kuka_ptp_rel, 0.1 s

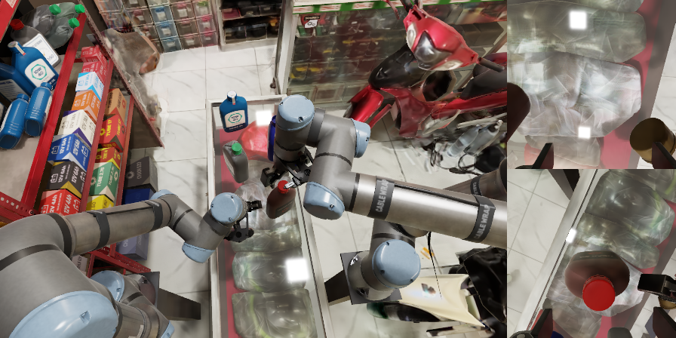R joints -24 -71 -117 -82 90 221, 263 -123 248, 0 0 -100, -42 91 0, 88. L joints -134 -94 -139 -18 99 134, 256 16 58, 34 -10 -94, -4 99 -11, 87. Camera -113 -11 1025, 47 -3 -88, -9 -100 -2

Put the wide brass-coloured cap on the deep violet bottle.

L: PTP_REL {A1 -0.81, A2 -0.44, A3 1.11, A4 -2.81, A5 2.30, A6 -5.25}
L: GRIP(87.2)
